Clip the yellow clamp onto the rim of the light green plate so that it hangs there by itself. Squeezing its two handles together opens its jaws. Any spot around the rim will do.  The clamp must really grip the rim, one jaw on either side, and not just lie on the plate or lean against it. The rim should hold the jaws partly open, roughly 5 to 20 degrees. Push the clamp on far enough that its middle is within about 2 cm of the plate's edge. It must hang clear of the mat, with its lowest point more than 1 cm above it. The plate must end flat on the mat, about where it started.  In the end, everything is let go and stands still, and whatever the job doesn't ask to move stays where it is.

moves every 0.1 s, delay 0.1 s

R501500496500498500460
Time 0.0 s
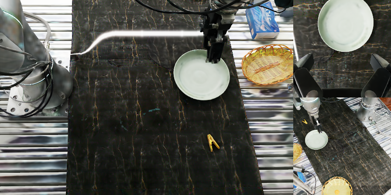C571 R549665346501600501492499600092e442515328

R502500492501496500460
R504502481503491501460
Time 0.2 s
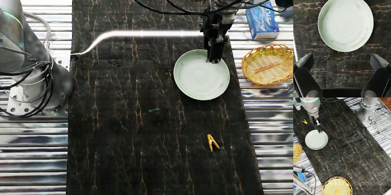C571 R549665346500600502488499599075e442515328

R506503472504486501474
R509505464504484501491
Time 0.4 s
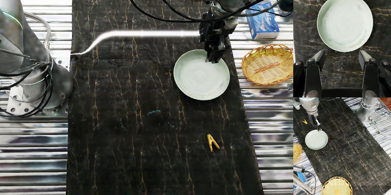C571 R550666341499600504476495597052e443515328

R509507462505482501500
R510509461506481500500
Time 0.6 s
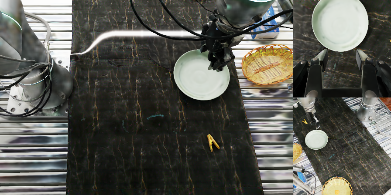C571 R551668335497600508460492591049e446516327

R510510461506481500500
R510511462506481499500
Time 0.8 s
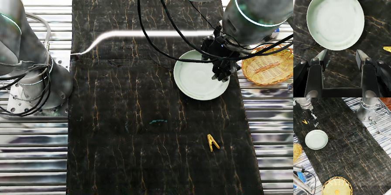C571 R552670327496599512445488583049e449517325

R511512464506480499500
R509513463506480499500
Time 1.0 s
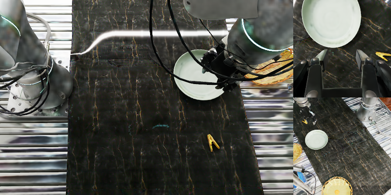C571 R553672321494599515432485572049e454518323

R510514464507480498500
R510516464507479497500
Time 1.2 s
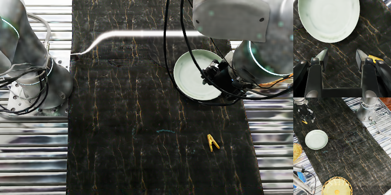C571 R554675314493598519420483558049e458520321

R510517464508478497500
R510518465508478497500
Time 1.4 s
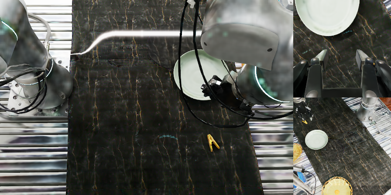C571 R555678308491597523410482541049e463523317

R512519464508478496500
R512521466509477495500
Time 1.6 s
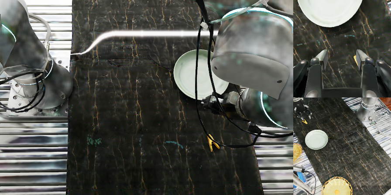C571 R557682301489596527404483522049e469527312

R511524467510477495500
R511526468510478494500
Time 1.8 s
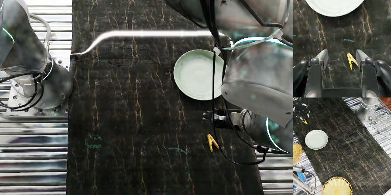C571 R558686295487594531401485502049e474531306

R511528469510478493500
R509529474509480493500
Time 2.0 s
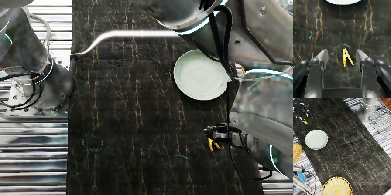C571 R559692289486592536402491483049e478537300

R509530479508483494500
R506529487506489496500
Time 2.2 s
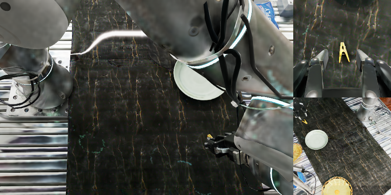C571 R560697284485591539405497469049e482542295

R505528491504494498500
R503520496502498499500
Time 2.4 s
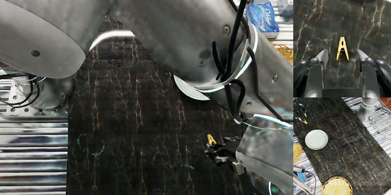C571 R561703283484590541407499465049e485546291

R502514499
R502506500
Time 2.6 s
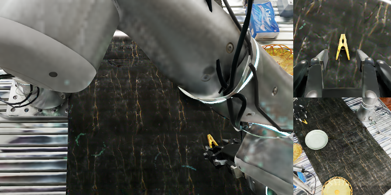C571 R561706282484590541406500465049e486548290

R501502501
hold
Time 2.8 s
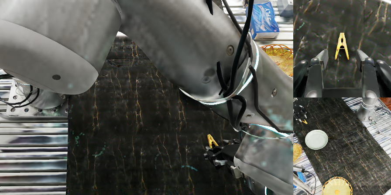C571 R561706282484590541406500465049e486549290

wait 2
R500502500
R500503499
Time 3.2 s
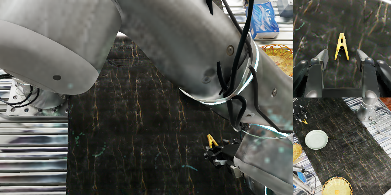C571 R561706282484590541406500465049e486549290

R500503500
R500504500
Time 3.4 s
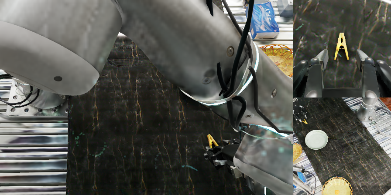C571 R561707282484590541406500465049e486549290

R500503500
R500503500
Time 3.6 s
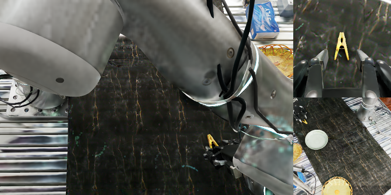C571 R561707282484590541406500465049e487549290

R500504500
R500504500
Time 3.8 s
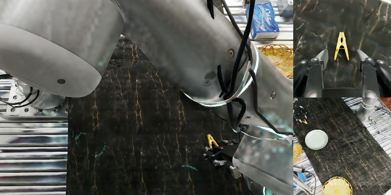C571 R561708282484590541406500465049e487550289

R500504500
R500503500499499500500
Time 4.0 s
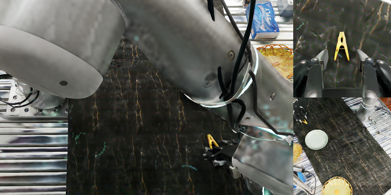C571 R561709282484590541406500465049e487550289

R500503500
R499502501
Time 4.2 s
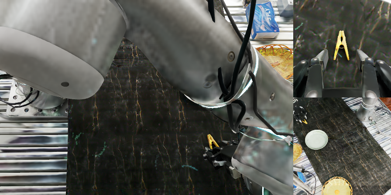C571 R562709282485590541406500465049e487550289

R499502501
R499503501
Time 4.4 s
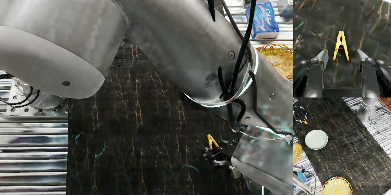C571 R561709282485590541406500465049e487550289

R500503501
R499503501
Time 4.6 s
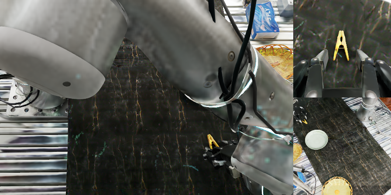C571 R561710282485590541406500465049e488550289

R499503500
R500503500
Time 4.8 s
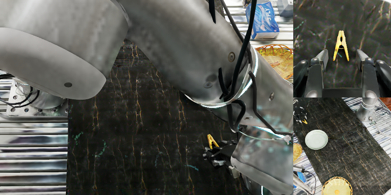C571 R561710282485590541407500465049e488551289

R499503500
R500500500
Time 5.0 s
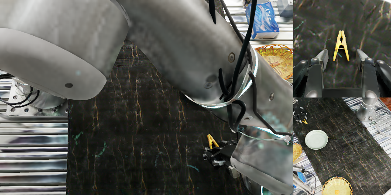C571 R561710282485590541407500464049e488551289

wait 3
R500498500500500500460
R500496500500500500460
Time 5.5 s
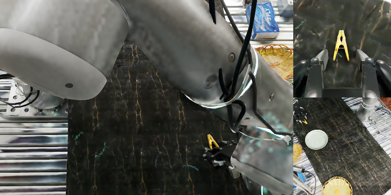C571 R561710282484590541407500464048e488551289

R500497500500500500460
R500499500500500500469
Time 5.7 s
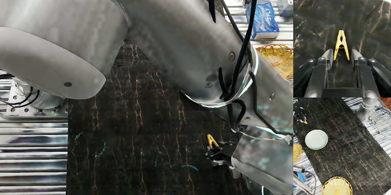C571 R561710282484590540407500464015e488550289

R499499500500500500485
R499500500500500500487
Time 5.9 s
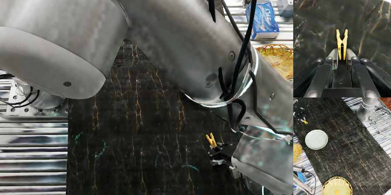C571 R561710282484590540407500464013e488550289

R500491500500500500487
R500482500500500500487
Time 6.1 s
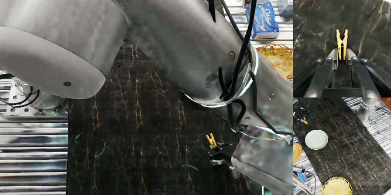C571 R561709282484590541407500464013e487550290

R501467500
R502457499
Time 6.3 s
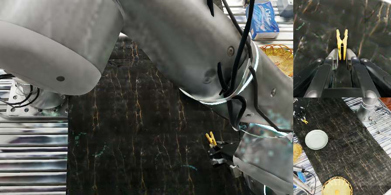C571 R560704283483590541407499464007e485547290

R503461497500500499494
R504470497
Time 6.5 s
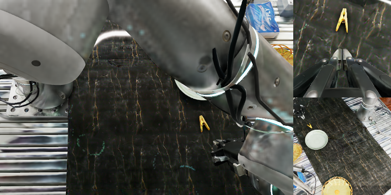C571 R561696283484590541407499464000e482544291

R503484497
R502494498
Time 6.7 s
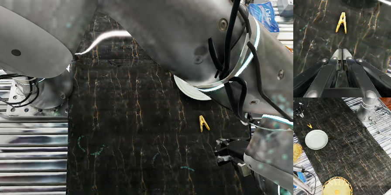C571 R561692282484590541407500464000e481543292

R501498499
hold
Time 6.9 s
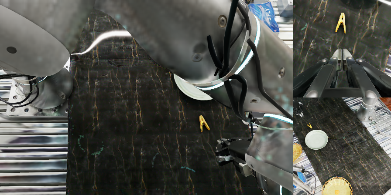C571 R561692282484590541407500464000e481543292

hold
R498500504500501500540
R496501510501502500540
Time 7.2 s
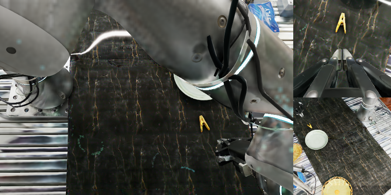C571 R561692282484590541406500465001e481542292

R490506523504504501540
R485512532507506502534
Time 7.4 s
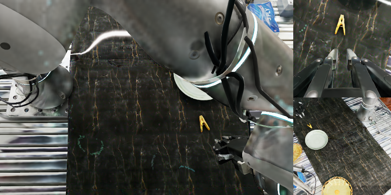C571 R561693286486589543406501467028e480542292

R483521531507506503521
R484527527506506503509
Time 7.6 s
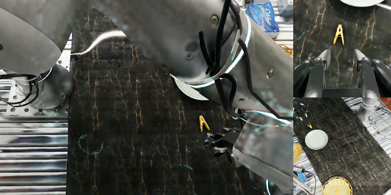C571 R558696292487587548404501472048e480542291

R487528520504504502500
R489526514503502502500
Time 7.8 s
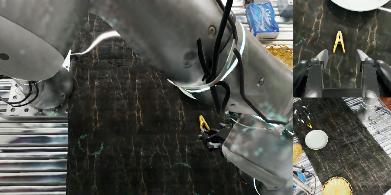C571 R556701296487585551403500475049e480543290

R494518508
R497512504
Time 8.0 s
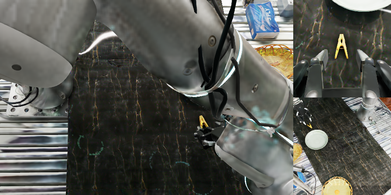C571 R555705298487584552403500476049e482545290

R499506502
R500502502
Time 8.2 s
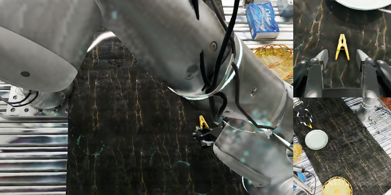C571 R555706298487584552403500476049e482545289

hold
hold
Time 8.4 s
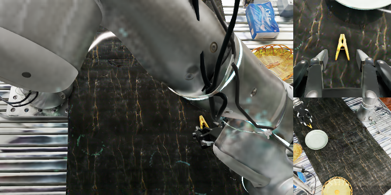C571 R555706298487584552403500476049e482546289

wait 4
R500503500
R501505500
R501506500
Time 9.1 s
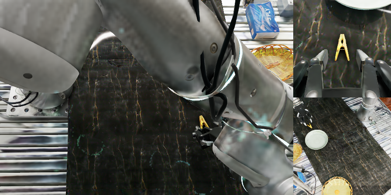C571 R554707298487584552403500476049e483546289

R501507500
R501506499
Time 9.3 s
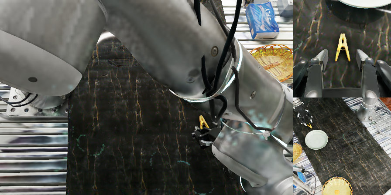C571 R554708298487584553403500476049e483547289

R501504500
R502502499
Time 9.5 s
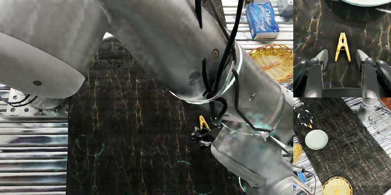C571 R554709298487584553403500476049e483547288

R502501499
R502500499500500500460
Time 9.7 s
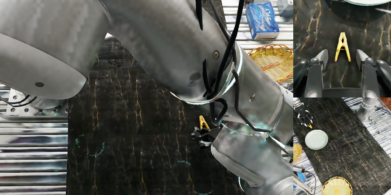C571 R554709298487584553403500476049e484547288

R501500500500500500460
R501499499500500500460
